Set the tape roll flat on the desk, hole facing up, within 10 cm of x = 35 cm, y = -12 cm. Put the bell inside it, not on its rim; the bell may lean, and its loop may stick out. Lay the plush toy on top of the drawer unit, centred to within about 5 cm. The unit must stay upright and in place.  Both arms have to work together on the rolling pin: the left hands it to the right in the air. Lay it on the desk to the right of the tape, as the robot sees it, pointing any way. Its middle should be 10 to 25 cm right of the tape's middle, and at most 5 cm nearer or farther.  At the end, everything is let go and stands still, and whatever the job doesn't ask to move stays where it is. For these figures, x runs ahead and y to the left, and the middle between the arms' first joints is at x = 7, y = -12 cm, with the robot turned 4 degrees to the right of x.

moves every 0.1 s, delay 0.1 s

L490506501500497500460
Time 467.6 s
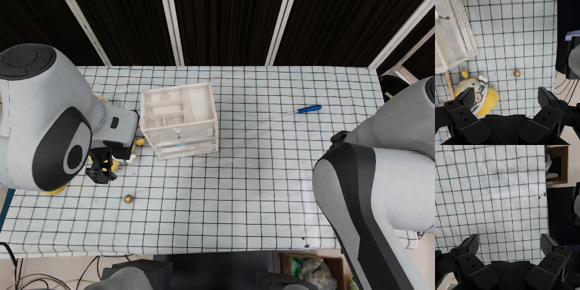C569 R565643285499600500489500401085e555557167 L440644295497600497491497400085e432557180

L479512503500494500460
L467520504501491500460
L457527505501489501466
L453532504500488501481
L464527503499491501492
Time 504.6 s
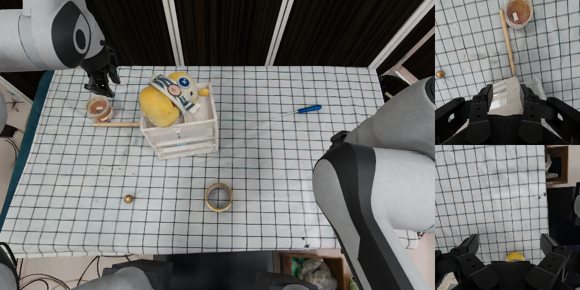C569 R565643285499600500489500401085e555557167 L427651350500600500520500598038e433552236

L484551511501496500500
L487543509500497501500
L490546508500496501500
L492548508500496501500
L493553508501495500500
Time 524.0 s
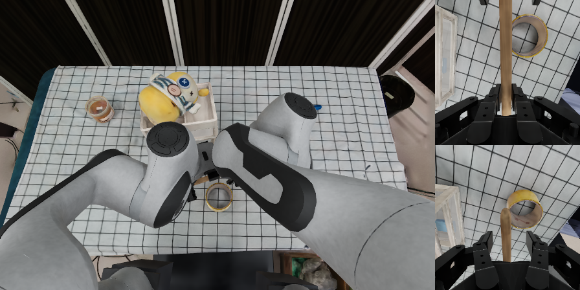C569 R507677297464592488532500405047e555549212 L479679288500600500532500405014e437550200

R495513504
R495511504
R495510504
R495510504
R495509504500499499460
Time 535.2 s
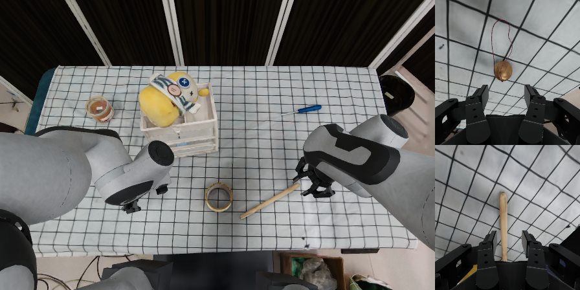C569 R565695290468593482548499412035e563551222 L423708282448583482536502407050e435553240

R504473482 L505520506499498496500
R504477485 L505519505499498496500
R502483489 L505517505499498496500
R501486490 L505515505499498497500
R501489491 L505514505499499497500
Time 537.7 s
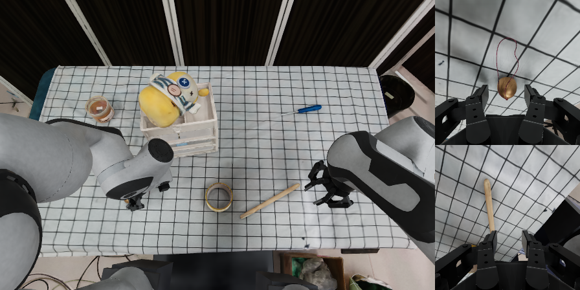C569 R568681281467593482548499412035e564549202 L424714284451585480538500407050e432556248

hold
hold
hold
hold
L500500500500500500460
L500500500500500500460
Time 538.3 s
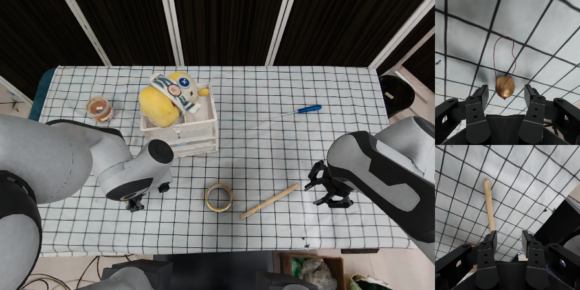C569 R568681281467593482548499412035e564549202 L424714283451585480537500407049e433556248

L500500500500500500460
L500500500500500500466
L500500500500500500474
L500501500500500500474
L500501500500500500474
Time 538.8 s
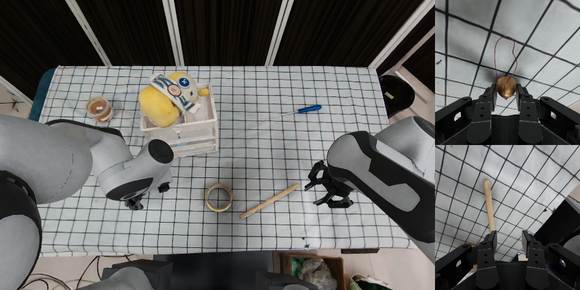C569 R568681281467593482548499412035e564549202 L424714283451585480537500407026e434555245

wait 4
L504489500501500498490
L507478500501500496490
L521471500502500493490
L532466500504501491490
L540466500506502491490
L532473498505502493490
L534479497504501493490
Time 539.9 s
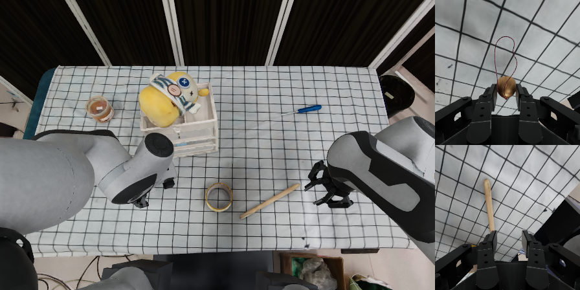C569 R568681281467593482548499412035e564549202 L433706284459589482538499407026e438552235

L537483497504500491490
L544486497504500490490
L536489498503501492490
L538489498503501492490
L541490498503501490490
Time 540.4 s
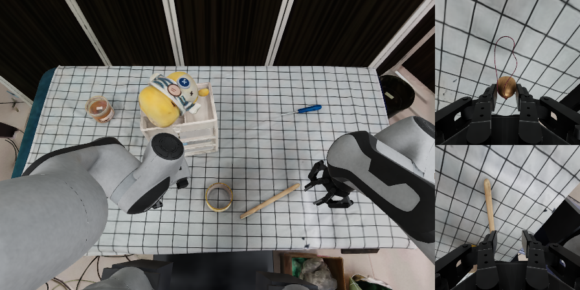C569 R568681281467593482548500412035e564549202 L447700284467593487538501407026e442550223

L547490498503501489490
L537491498503501491490
L539492498503501491490
L542493499504500490490
L547493499504500489490
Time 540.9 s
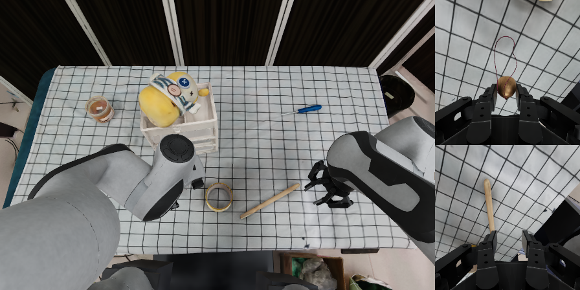C569 R568681281467593482548500412035e564549202 L463697284478597492537500407026e444549217

L539495499503500492490
L541496499503501491490
L545496501503500490490
L551497501503500489490
L543498501502500491490
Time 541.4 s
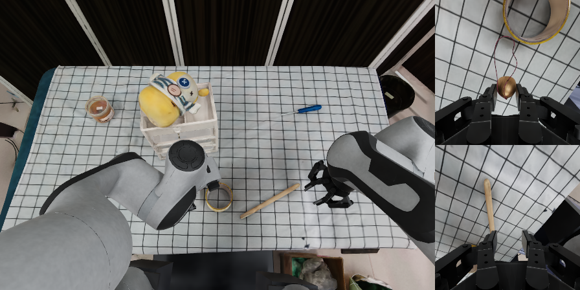C569 R568681281467593482548500412035e564549202 L477695284489599498537502407026e444549215

L544499501501500491490
L543501501501500491490
L544503501500499491490
L542505500499499491490
L538506500498499492490
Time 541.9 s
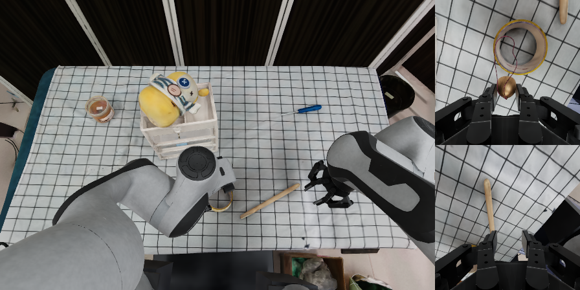C569 R568681281467593482548500412035e564549202 L489694284497600503536504407026e445550215

L530506500498498494490
L527506500498498495490
L525506499498498495490
L525505499498498495490
L524505499498498495490
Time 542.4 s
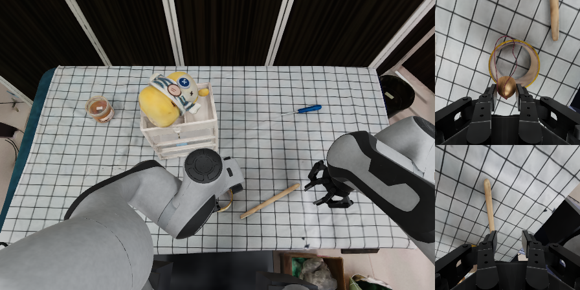C569 R568681281467593482548500412035e564549202 L494694284501600504535503406026e445550217

L524505499498498495490
L524505499498497495490
L523506498497497495490
L520506498497497496490
L517505498497498497490
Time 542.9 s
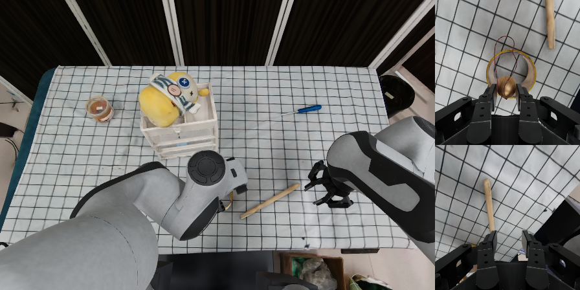C569 R568681281467593482548500412035e564549202 L498694284504600505535503406026e446550218

L515505499497498497490
L514505499497498497490
L514505499497498497490
L514505499497498497490
L512505499497498497490
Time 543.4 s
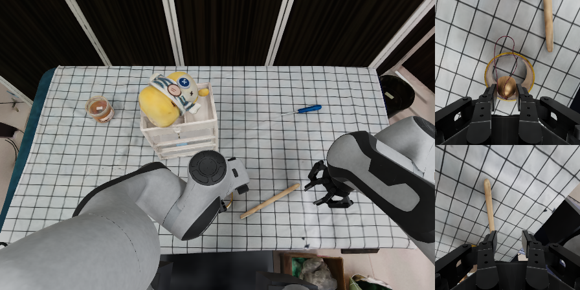C569 R568681281467593482548499412035e564549202 L500694284505600504536502407026e446550219

L508504500
L503502501
hold
L498499502
L497498502
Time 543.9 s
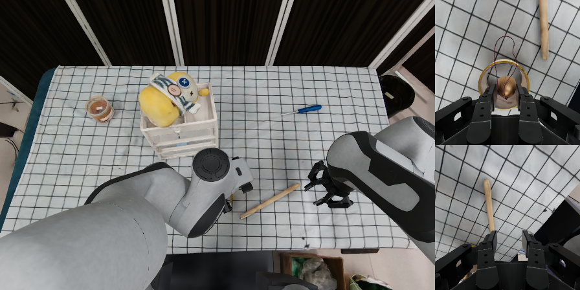C569 R568681281467593481548499412035e564549202 L503696284507600502538499408026e447550223

L496498502
L497498501
L497498501
L498498500
L498498500
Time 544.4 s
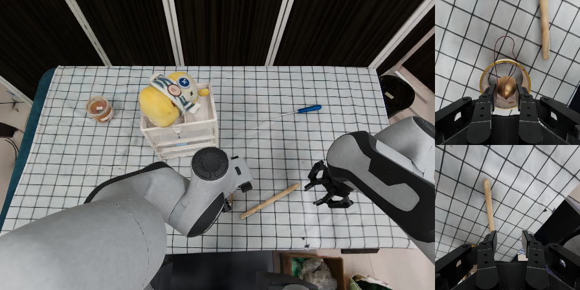C569 R568681281467593481548499412035e564549202 L502696284507600502537499407026e447550223

L498498500
L498498500
L499505500
L499512500
L499518500
L499523499
L500525498
L501524497
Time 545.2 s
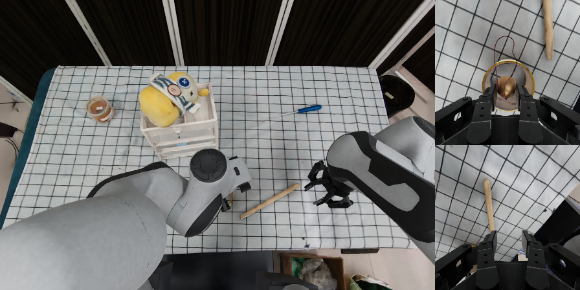C569 R568681281467593482548499412035e564549202 L502698285507600503537501407026e448551226

L502520497
L502518497
L501517498
L501517499
L501517500
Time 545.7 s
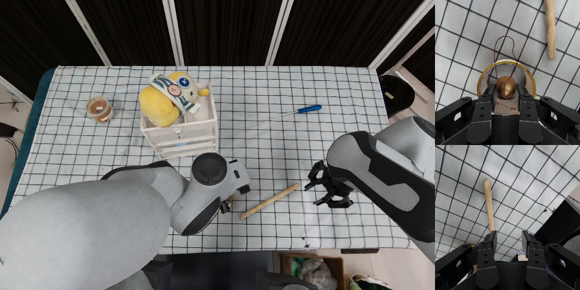C569 R568681281467593482548499412035e564549202 L502702285507600503537500407026e449552232

L501515499
L502512498
L503510498
L504508498
L504507499
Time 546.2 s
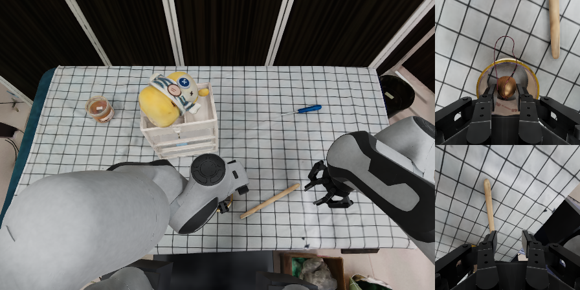C569 R568681281467593482548499412035e564549202 L501704285507600503537500407026e449553235

L504507499
L504507499
L504506499
L503504499
L502501500
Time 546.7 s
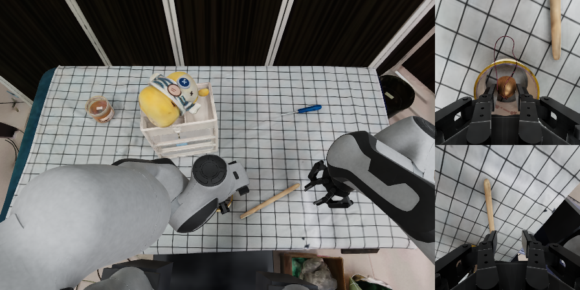C569 R568681281467593482548499412035e564549202 L502706284507600502538499407026e449553237

hold
L500498501
L499498500
L498498500
L498498500
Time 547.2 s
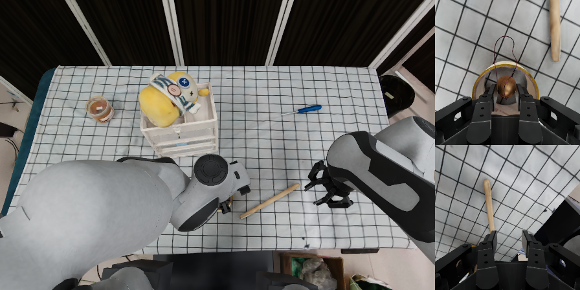C569 R568681281467593482548499412035e564549202 L503706284507600502537499407026e449554238

L498498500
L498498500
L498498500
L498498500
L498498500501500501514
L498498500
L498498500
L499498499501500501496
L499498499500500501490
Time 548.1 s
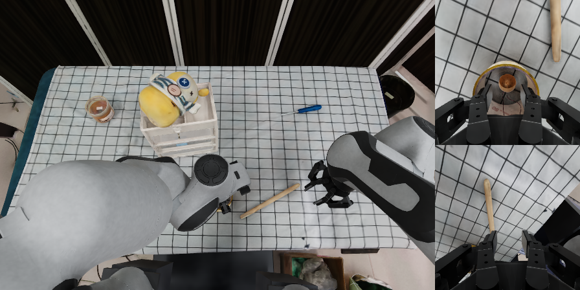C569 R568681281467593482548499412035e564549202 L503706285507600502537500407040e449554238

L498499498500500501490
L498500498
L497501498
L497501498
L498501499
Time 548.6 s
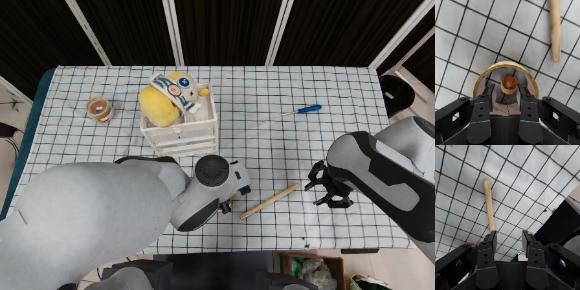C569 R568681281467593482548499412035e564549202 L502706285506600503538500407030e449554237

hold
hold
hold
hold
L500490500
L500481500
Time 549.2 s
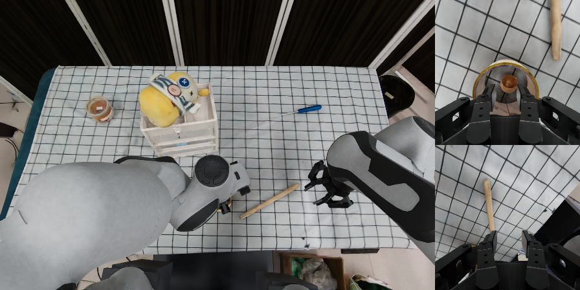C569 R568681281467593482548499412035e564549202 L502706284506600503537500407030e449553234

L501462500
L501446500
L500436501
L501431502
L503441500501502498500
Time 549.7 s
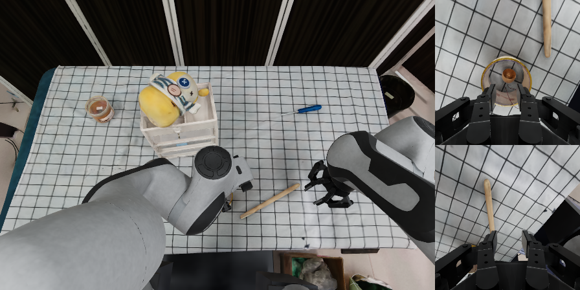C569 R568681281467593482548499412035e564549202 L501692284504600502539500408030e447550220

L505454499500502497500
L506474499499502496500
L507490499498502496500
L508500499497502496500
L508504498496502496500
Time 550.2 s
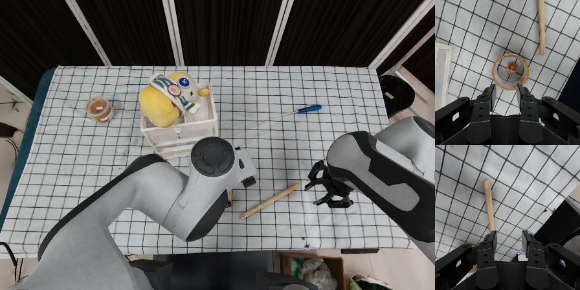C569 R568681281467593482548499412035e564549202 L500677285503600506538504408030e441550202

L508504498496502496500
L508504498496502496500
L508504499497501497500
L506504500498501498500
L505503501
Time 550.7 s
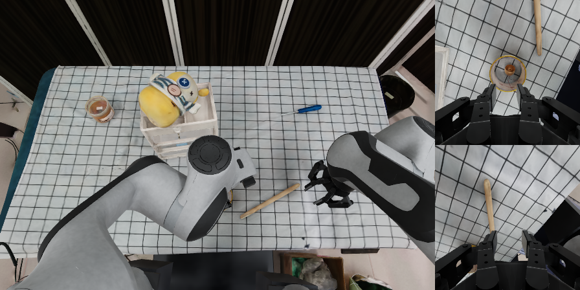C569 R568681281467593482548499412035e564549202 L501678284505600503537501407030e442550202

L505502502
L504500502
L503500503
L501499502
hold
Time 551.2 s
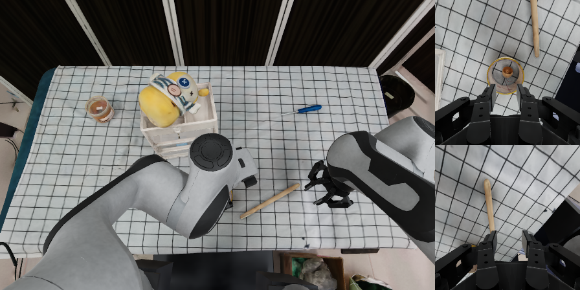C569 R568681281467593482548500412035e564549202 L502679284506600502537500407030e442550204

hold
hold
hold
hold
hold
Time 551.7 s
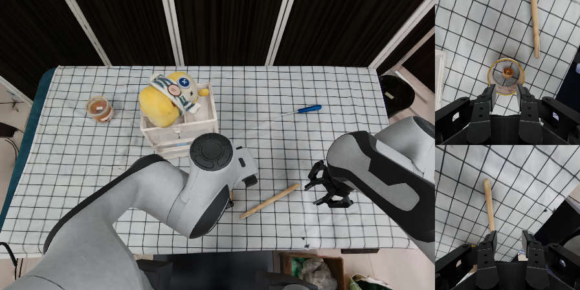C569 R568681281467593482548500412035e564549202 L503678284507600502537500407030e442550204

hold
hold
hold
hold
hold
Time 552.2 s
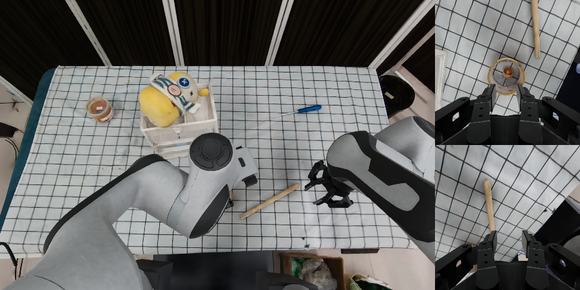C569 R568681281467593482548500412035e564549202 L503678285507600503537500407030e442550204

hold
hold
hold
hold
hold
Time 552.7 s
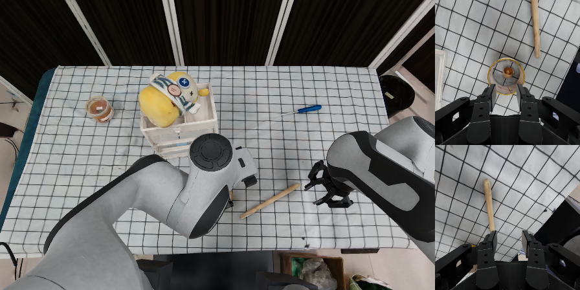C569 R568681281467593482548500412035e564549202 L502679284506600503537500407030e442550204

done
